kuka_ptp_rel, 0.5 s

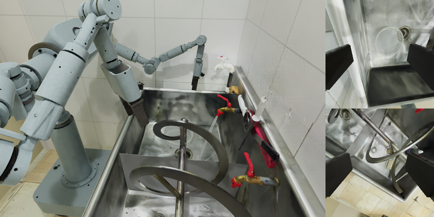R joints 47 35 42 -119 97 119 24, 390 -385 654, 28 2 -96, 60 -79 16, 88. L joints -23 96 -84 -51 -14 122 -14, 618 335 398, -9 -13 -99, -2 -99 13, 88. Camera 520 -863 1018, -8 82 -56, 100 10 0

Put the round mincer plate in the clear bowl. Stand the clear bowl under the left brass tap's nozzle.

R: GRIP(86.9)
L: PTP_REL {A1 -9.74, A2 2.13, A3 -0.59, A4 27.20, A5 -2.95, A6 -15.53, A7 24.25}
